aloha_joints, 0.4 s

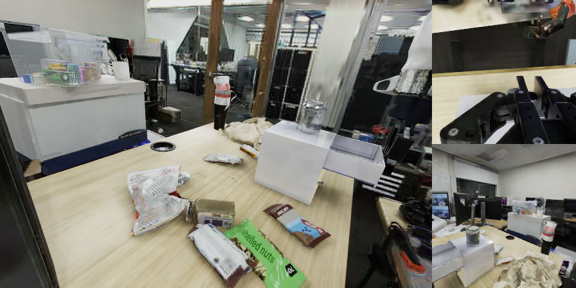R joints -23 -30 -35 -173 -14 139 -33, 186 -195 133, 2 16 -99, 13 98 16, 16. Camera 367 389 334, 38 -84 -39, -88 -45 10
[-0.410, -0.527, -0.602, -3.018, -0.244, 2.433, -0.583, 0.18]

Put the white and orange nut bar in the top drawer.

[-0.464, -0.591, -0.570, -3.057, -0.289, 2.414, -0.555, 0.38]
